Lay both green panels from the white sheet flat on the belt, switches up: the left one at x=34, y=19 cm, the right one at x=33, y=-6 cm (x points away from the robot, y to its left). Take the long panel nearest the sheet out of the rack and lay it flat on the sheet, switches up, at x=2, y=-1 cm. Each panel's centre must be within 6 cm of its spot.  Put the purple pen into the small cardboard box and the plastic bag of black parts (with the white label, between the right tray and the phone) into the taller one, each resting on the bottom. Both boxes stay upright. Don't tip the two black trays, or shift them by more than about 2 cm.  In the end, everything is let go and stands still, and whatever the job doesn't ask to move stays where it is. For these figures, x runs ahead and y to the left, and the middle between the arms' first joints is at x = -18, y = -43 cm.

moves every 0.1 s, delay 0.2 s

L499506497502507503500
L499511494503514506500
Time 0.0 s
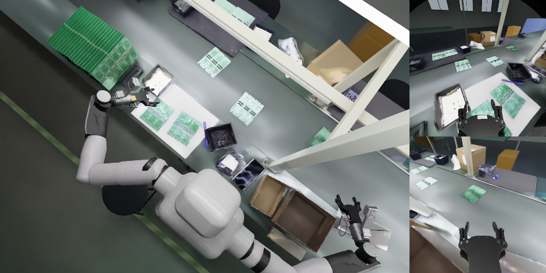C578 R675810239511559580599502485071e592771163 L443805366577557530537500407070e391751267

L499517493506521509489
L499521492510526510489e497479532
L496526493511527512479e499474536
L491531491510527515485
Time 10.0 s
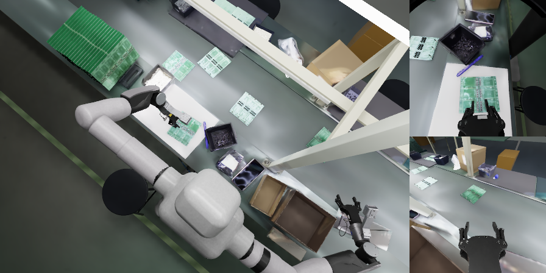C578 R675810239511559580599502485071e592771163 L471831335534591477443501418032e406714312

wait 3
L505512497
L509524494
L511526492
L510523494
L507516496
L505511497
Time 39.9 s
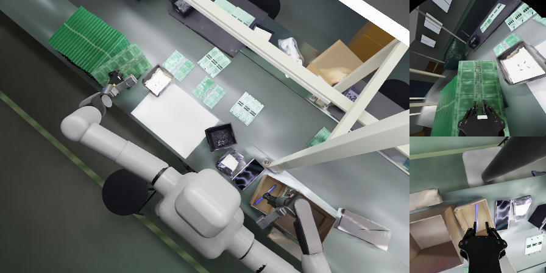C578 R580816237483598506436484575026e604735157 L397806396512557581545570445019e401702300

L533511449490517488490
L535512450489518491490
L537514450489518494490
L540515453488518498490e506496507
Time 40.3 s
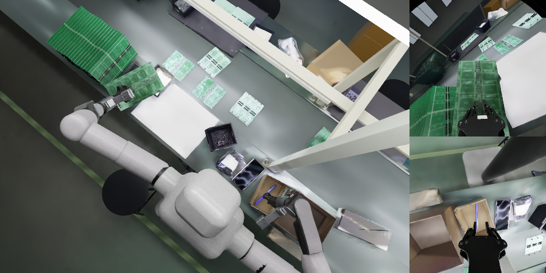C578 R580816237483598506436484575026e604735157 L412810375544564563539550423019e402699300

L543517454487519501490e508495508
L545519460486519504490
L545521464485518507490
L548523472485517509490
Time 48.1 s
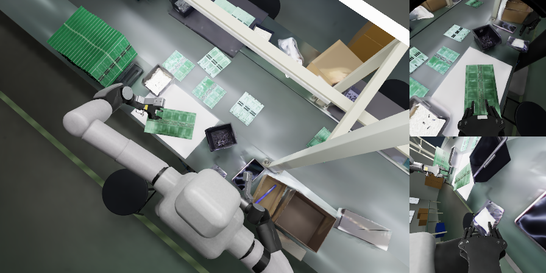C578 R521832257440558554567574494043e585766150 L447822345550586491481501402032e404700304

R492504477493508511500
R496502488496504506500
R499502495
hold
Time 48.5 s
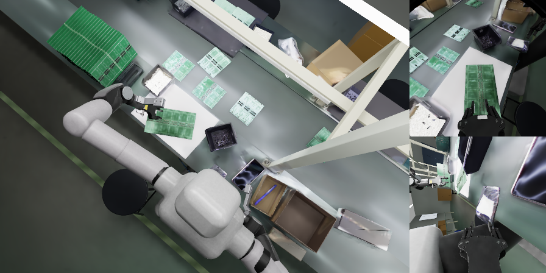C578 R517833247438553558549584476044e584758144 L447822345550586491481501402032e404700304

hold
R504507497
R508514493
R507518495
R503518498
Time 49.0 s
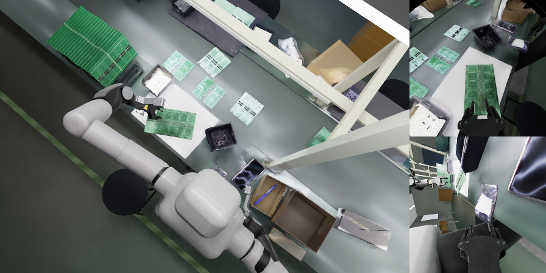C578 R518835246437552558548584475044e584758144 L447822345550586491481501402032e404700304

R494514505
R489512510
R487509513
R488508513
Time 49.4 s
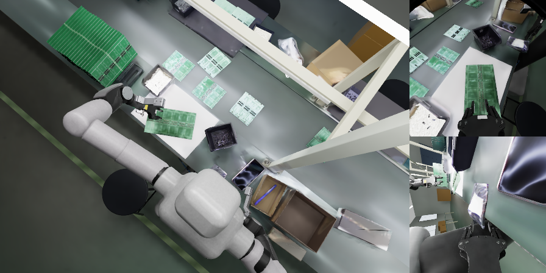C578 R518842245438553558548584475044e581762144 L447822345550586491481501402032e404700304

R490506510
R492504508
R495501505501501501460
R497498503501501501460
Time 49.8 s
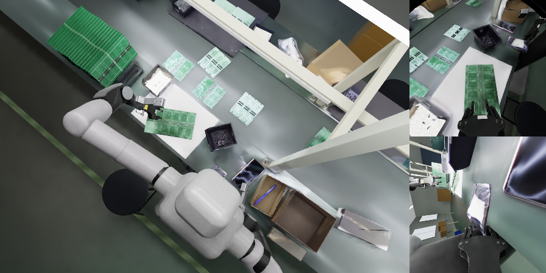C578 R514845249438553558548584475044e577768146 L447822345550586491481501402032e404700304

R499499500500500500470
R499501499499500499479
R499501499499500499479
R499501499499500500479
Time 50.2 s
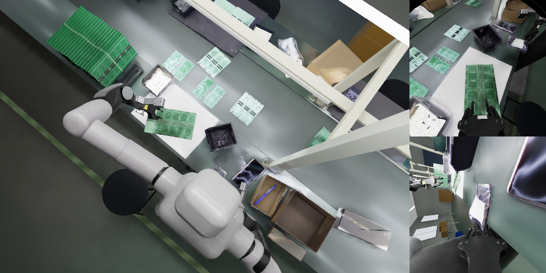C578 R513844251438551559547585476022e576769146 L447822345550586491481501402032e404700304

R500502499
R500502499
R500502499
R500502499
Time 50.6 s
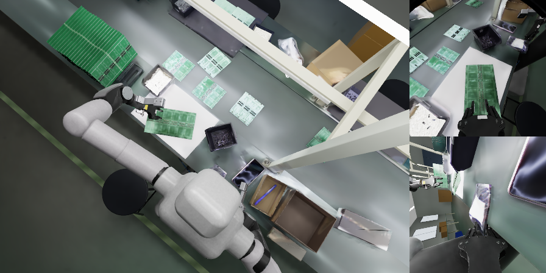C578 R513844251438552559547585475022e577769146 L447822345550586491481501402032e404700304

R500502499
R500502499
R500502499
R500502499
R500502499
R503496496
R506490494
R516480489
R523472485499500499483
R536468480500501498487
R545467477501501498492
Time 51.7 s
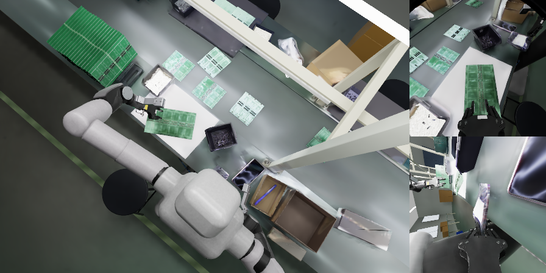C578 R516838248438552559546585475012e582761145 L447822345550586491481501402032e404700304

R545470475501500498495
R542473476501499498495
R542474474501499499495
R545473473500499498495
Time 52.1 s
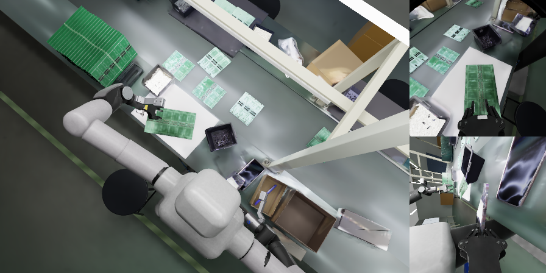C578 R535824241441550563546585475006e599733151 L447822345550586491481501402032e404700304

R550473472499500497495e503430545
R555470475500501497495
R556471477499502497495
R555473478497502497495e469462478
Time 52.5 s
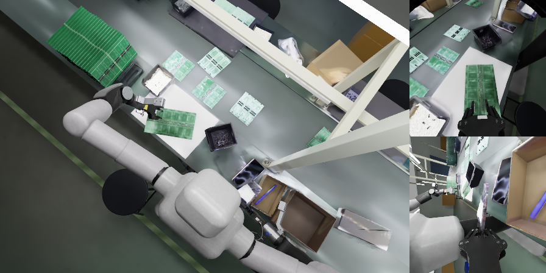C578 R553811231441549565545586477006e607703170 L447822345550586491481501402032e404700304

R552474481496503497495e460475453
R553473488498505496495
R553474487496505497495
R555475484493504496495
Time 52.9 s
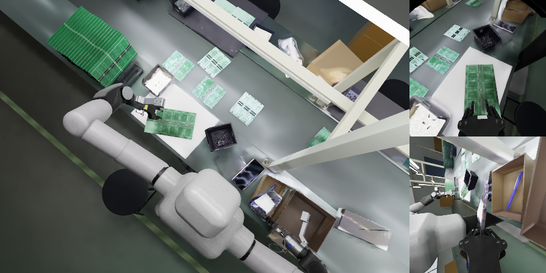C578 R573801221443554562546584469006e595690164 L447822345550586491481501402032e404700304

R559478484489504495495
R561482483486505495495
R561494481482505495495
R559506478477505496495
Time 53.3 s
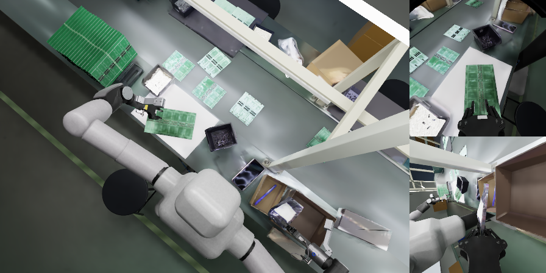C578 R595793212448566555546575453006e584691149 L447822345550586491481501402032e404700304

R543530484480504497495e525522507
R529548492485503498495e529533505
R507555501493501501495
R495555506
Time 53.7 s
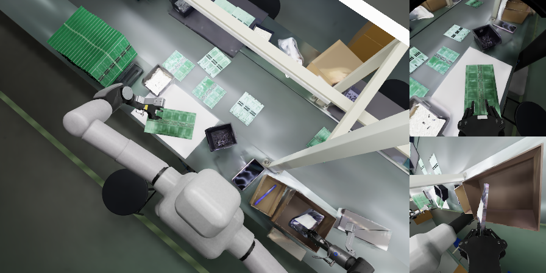C578 R616800203457583536546554430006e590696151 L447822345550586491481501402032e404700304

R491544506
R492533504
R496520503
R496513503
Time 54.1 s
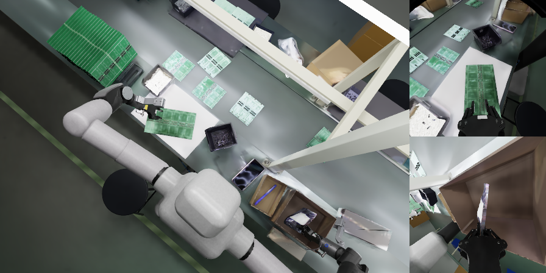C578 R617820204457584533546552428006e597708152 L447822345550586491481501402032e404700304

R498509501501500500517
R499508501501500500517e504502504
R500511499500500501529
R500515499500500501519
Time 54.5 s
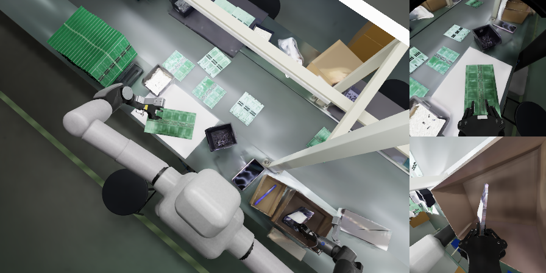C578 R616825205457584533546552428014e599713152 L447822345550586491481501402032e404700304

R499515500500500501521
R500513501500500501512
R503500499500500500507
R505488497
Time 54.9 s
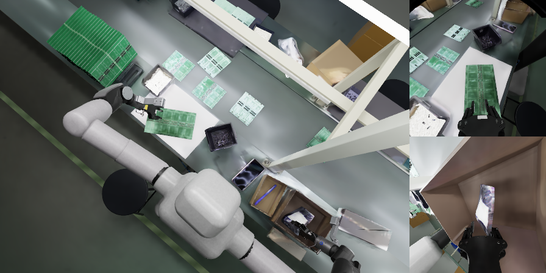C578 R617830204456584533546552428044e600716153 L447822345550586491481501402032e404700304

R510471493
R513459490
R510448495e491457509
R503442501e487451510
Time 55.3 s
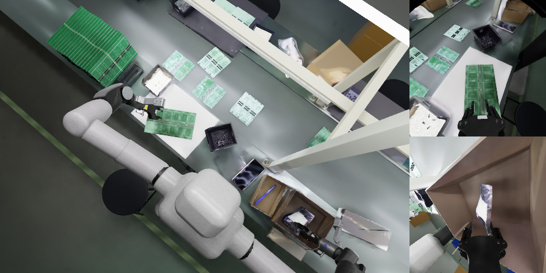C578 R619824202456583533545552428048e599712153 L447822345550586491481501402032e404700304

R498452501
R498463501
R499479502
R500492501
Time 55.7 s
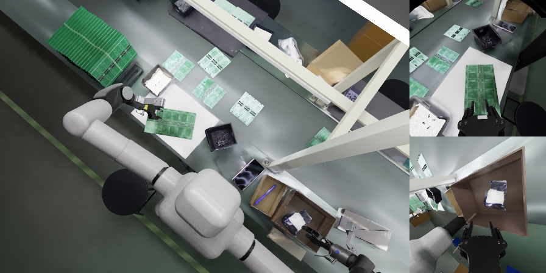C578 R620804201456584532545552427048e595697156 L447822345550586491481501402032e404700304

R499499501
R499499502
R499499502
R499499502
